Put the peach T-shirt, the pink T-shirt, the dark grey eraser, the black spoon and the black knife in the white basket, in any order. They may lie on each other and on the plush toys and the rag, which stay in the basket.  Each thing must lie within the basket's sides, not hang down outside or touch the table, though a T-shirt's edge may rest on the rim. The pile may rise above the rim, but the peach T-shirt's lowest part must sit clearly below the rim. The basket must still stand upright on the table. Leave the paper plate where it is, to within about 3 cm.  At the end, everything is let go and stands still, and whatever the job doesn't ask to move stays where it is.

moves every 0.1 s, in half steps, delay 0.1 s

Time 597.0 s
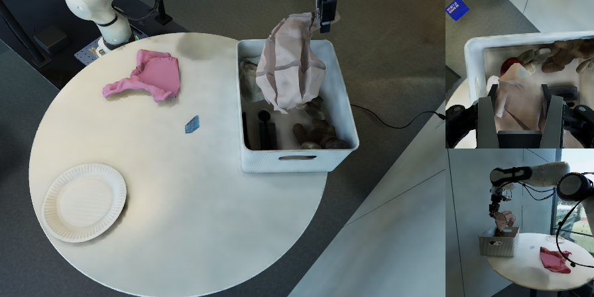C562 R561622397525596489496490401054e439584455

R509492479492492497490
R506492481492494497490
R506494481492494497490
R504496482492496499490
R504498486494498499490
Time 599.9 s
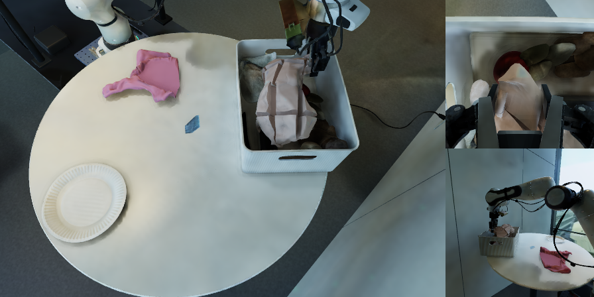C562 R563657394509600496504495400054e450594449

R509522509500508500490
R509522509500508500490
R509520509500510500490
R507520509500510500490
R505516509500508500490
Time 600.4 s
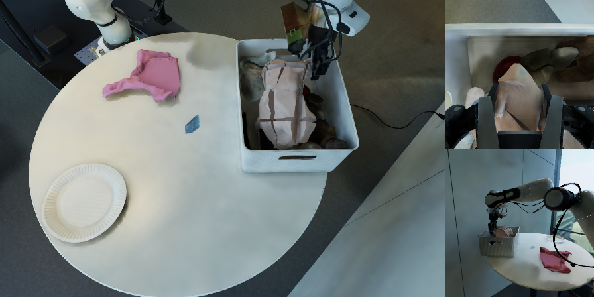C562 R565660393509599496502495400054e451595449

R503512508500508500490
R499508510500508500490
R499506512502508500490
R497504512502508502490
R497506512502506502490
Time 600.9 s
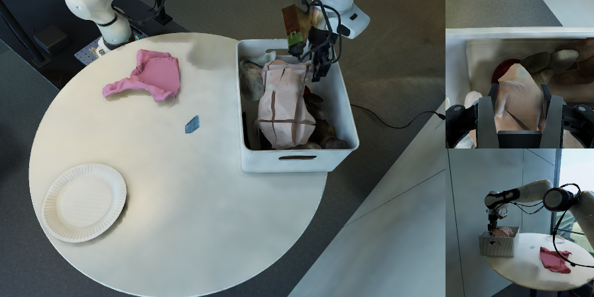C562 R566661393510599495501495400054e451595449

R497506512
R495504509
R495502507
R494502503
R494500503
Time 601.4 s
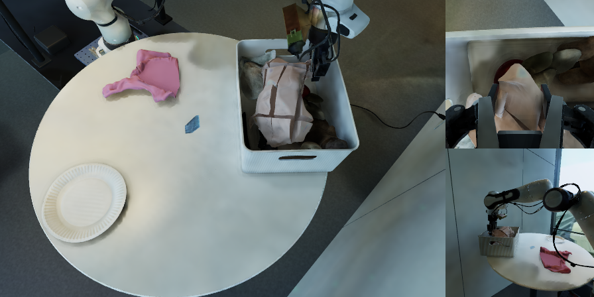C562 R566662394509599495499495400054e452595449

R496500503
R496498503
R496498503
R496498503
R496498503
R496498503
R498498504
R498498504
R498498504
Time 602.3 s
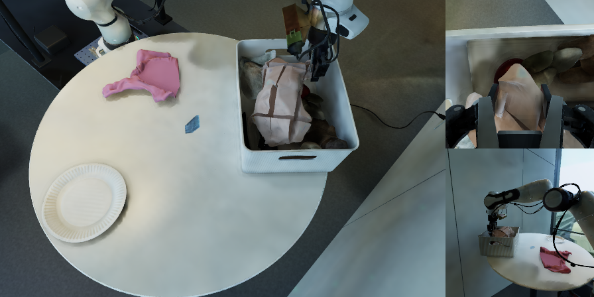C562 R566662394509600496499496400054e452595449

R498498502
hold
hold
hold
hold
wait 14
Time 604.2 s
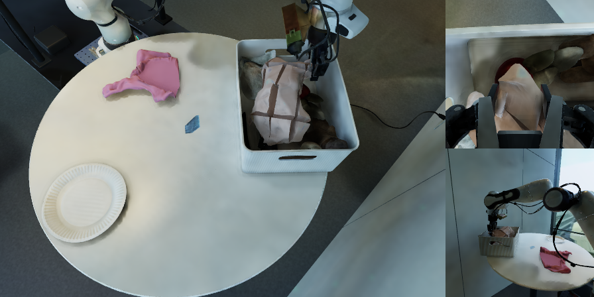C562 R565662395509600496499496400054e451595450

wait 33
R500500500500500500534
R500500500500500500534
R500500500500500500534
R500500500500500500528
R500500500500500500519
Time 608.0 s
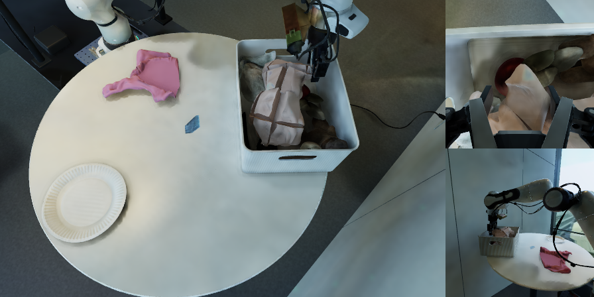C562 R566662395509600496499496400077e451595450

R500500500500500500510
hold
hold
hold
hold
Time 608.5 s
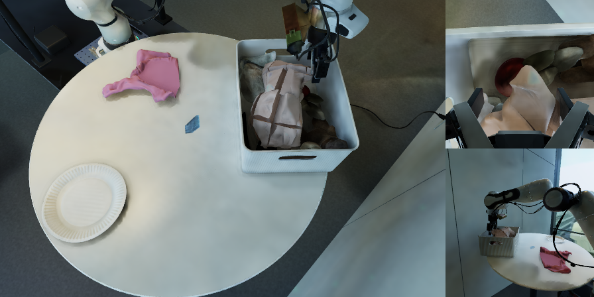C562 R566662395509600496499496400088e451594450

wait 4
R500466500497500496500
R500432500495500491500
R496390500492500485500
R494362501490500481500
R465380504493504487500
R439412507498508496500
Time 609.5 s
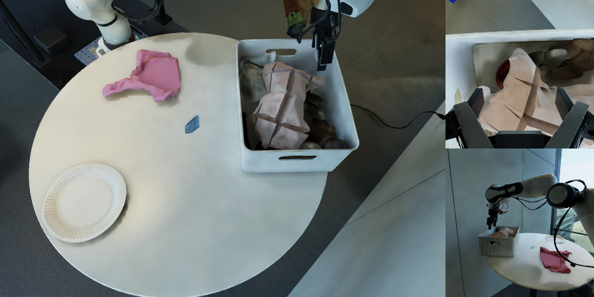C562 R565643394517598492499492400088e446590452

R427450507502510504500
R412490510507514511500
R404514511510516515500
R398526514512518520500
R422522513510516515500
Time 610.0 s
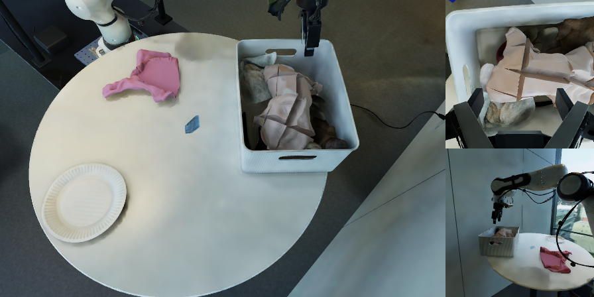C562 R551638395512599493494494400088e437582455

R422520513510516513500
R418520514509516513500
R406524515510516515500
R424516513507514513500
R422516513505514509500
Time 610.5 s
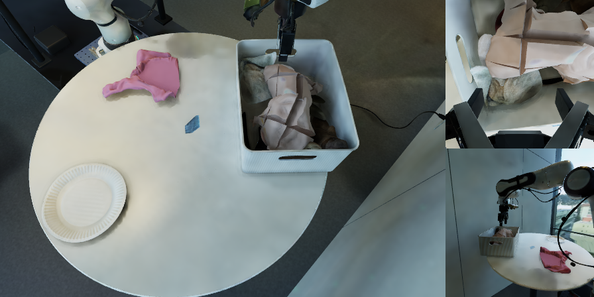C562 R537643396504600498488498401088e430578457

R418518512505516507500
R408524513503520506500
R428516512502516502500
R428518510500516500500
R426520509498516498500
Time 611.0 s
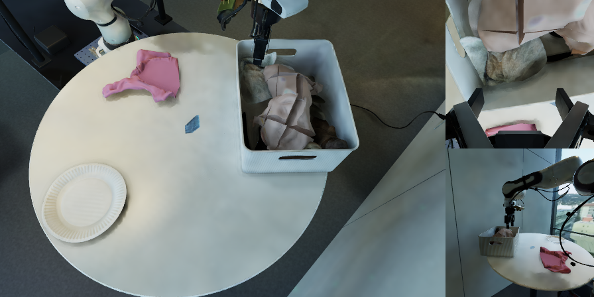C562 R522647397499600501481500402088e421574461

R416526510498518498500
R437518507498516498500
R433518508498516498500
R429518508496516498500
R421524507496516498500
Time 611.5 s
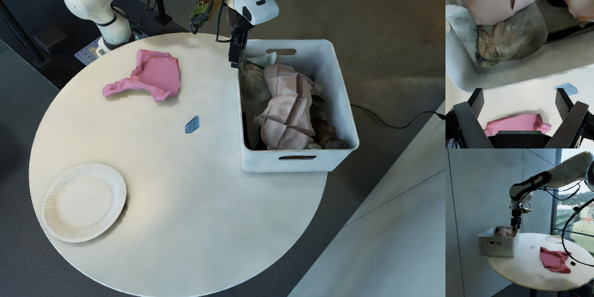C562 R509652399499600502474501404088e411571466

R439516503496514498500
R433516502494514497500
R429516502494514497500
R419520500494516497500
R438512499494514499500
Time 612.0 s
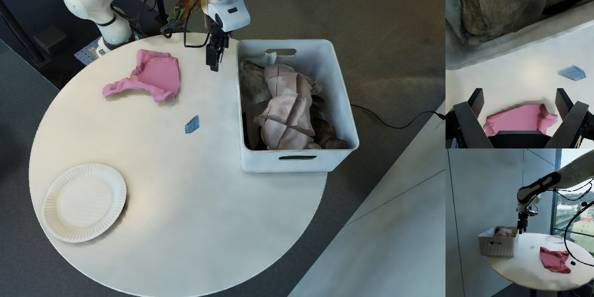C562 R495657401500600503467503405088e402570471

R434512496492514499500
R430514496492514499500
R418518494492516499500
R436510492492514499500
R432510492492514499500
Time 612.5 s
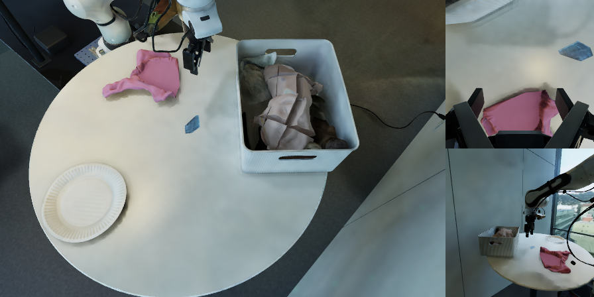C562 R481662402500600504461504408088e393570476

R428510493490514501500
R418514492490516501500
R437508490490512501500
R435508490492512501500
R429508489492514501500
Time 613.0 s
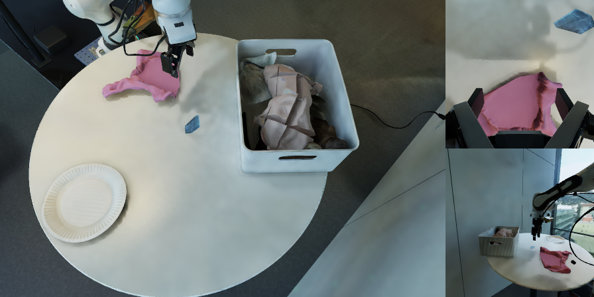C562 R468667404500600504455504411088e384571482

R419514488492516501500
R435506486490514501500
R433510486490514501500
R431512488490516501500
R425516487490518501500
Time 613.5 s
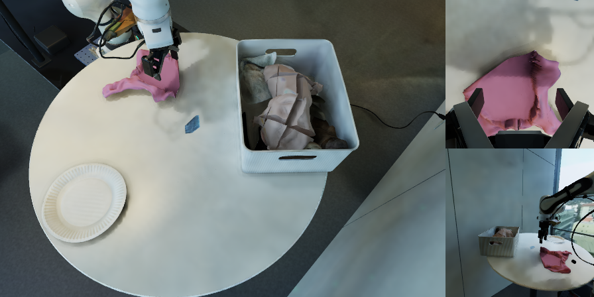C562 R455672405500600504449504414088e378573488

R437510484490516501500
R448512484490514501500
R458510483490512501500
R464512482492512501500
R468510480492512501500
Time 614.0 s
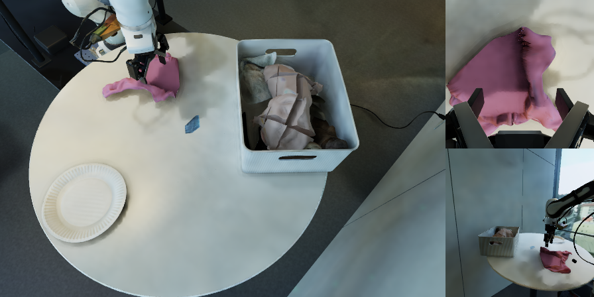C562 R445678406501600504444504417088e374575493

R473506477492510503500
R477500475492510503500
R481496476492510503500
R483494476492508503500
R481494474492508503500
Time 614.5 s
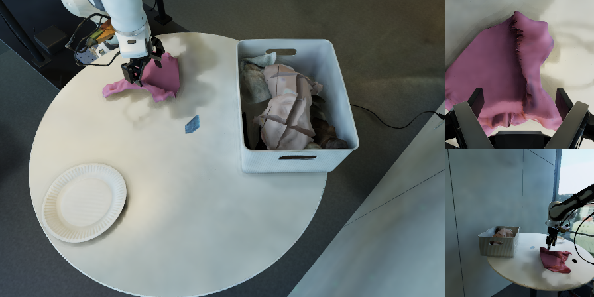C562 R442682407501600504441504419088e373575495

R481494474490508503500
R485492474490508503500
R489488475492506503500
R493484473492506503500
R493480471492506503500
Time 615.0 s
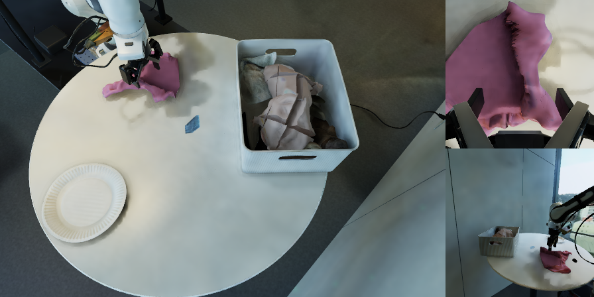C562 R440684407501600504440504420088e373576496

R495480471492506503500
R493480471492504503500
R497482475494504501500
R498484482
R499490488
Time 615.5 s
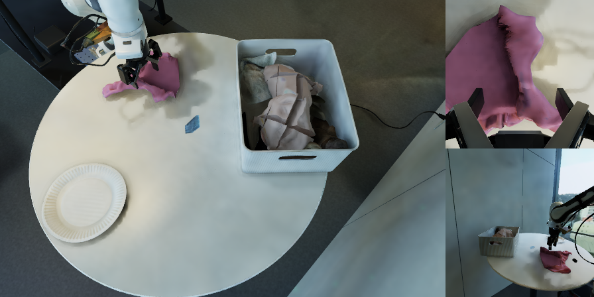C562 R439682404501600500439501421088e372576496

R501496494
hold
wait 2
R500518502
R500532502
R500548502
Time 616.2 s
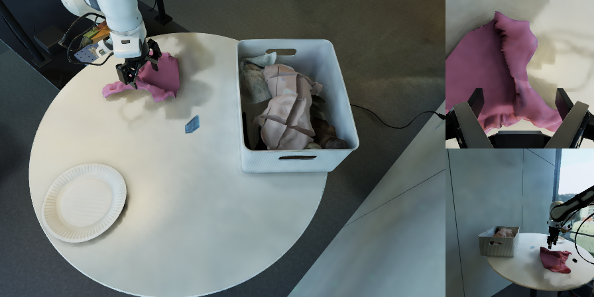C562 R439681403501600500438500421088e373576495

R500558502500498502500
R500564502
R502564502
R502550502
R502538502
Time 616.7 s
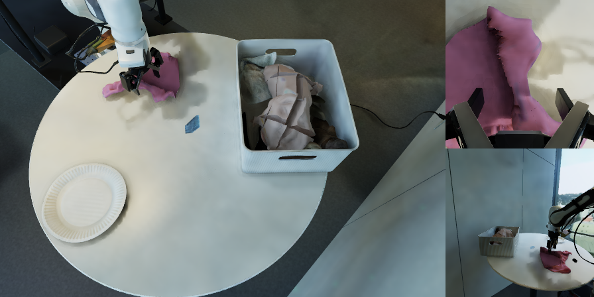C562 R439690403499600500439500421088e376574492

R500522502500500500460
R500514500500500498460
R502510500498500498460
R502508500498500498460
R502508502498500498460
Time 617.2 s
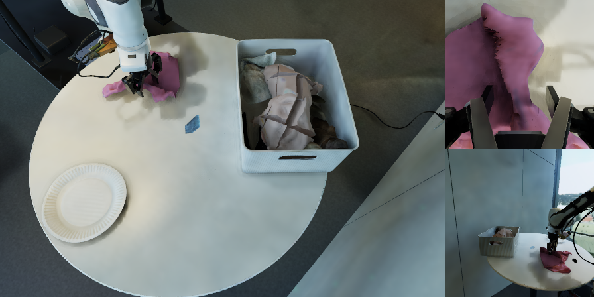C562 R439692403499600500439500421057e377573490

R502508502498500498460
R502508502500500500460
R500508504500500500460
R497512508502500500467
R496516514504500500473
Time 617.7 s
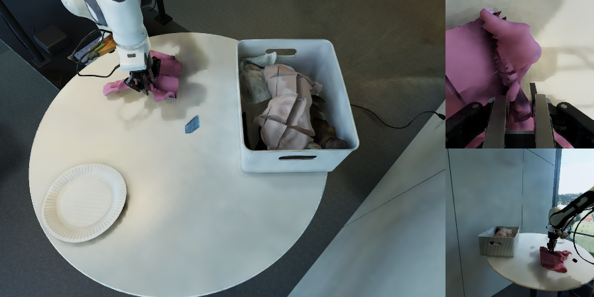C562 R439691402500600499439499421017e377573490

R498516514504500500483
R498514514504500500485
R498514514504500500485
R498514514504500500485
R498514514
R498514514
R498514514
R498514514
R504488521
R511462527
R518436534
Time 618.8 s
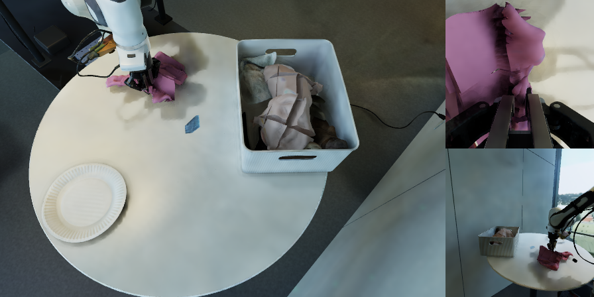C562 R439691402500600499439499421015e376574491

R526410537
R532388532
R535376526
R538368523
R538366519
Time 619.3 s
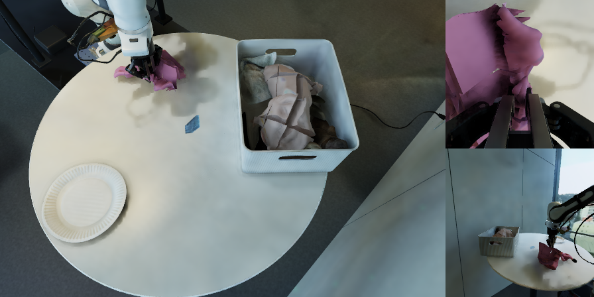C562 R443678407498600500439499421015e373576496

R543354515
R547344512
R551336508
R554332506
R554332506
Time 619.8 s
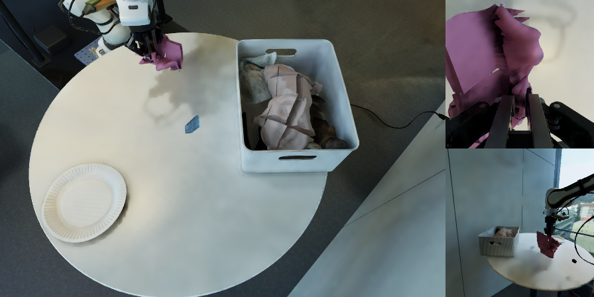C562 R449655407499600498439498421014e371577498

R554336506
R550354506
R548372506
R537410506506500501490
R527442507506500501490
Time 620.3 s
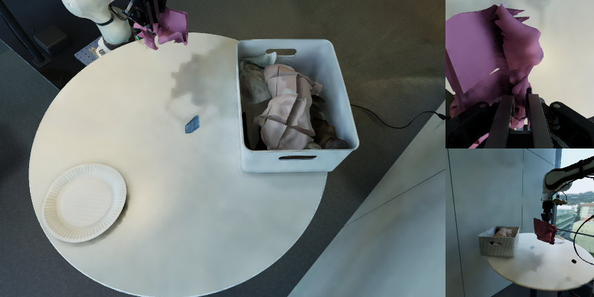C562 R455633407500600497438498421014e373576495

R519464510506500501490
R514474514506498501490
R512474516
R512472516
R513474512
